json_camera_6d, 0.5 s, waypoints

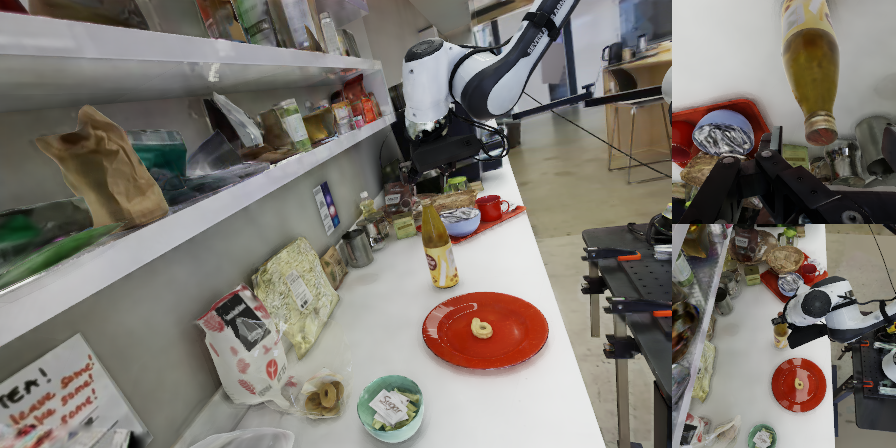R 237 -92 835, 24 67 71, -95 31 3, 72. Camera 537, -31 -91 -29
{"arm": {"position": [0.237, -0.092, 0.835], "rotation": [0.203, 0.677, -0.707, -0.949, 0.314, 0.028], "gripper": 0.072}}

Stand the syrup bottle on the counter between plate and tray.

{"done": true}
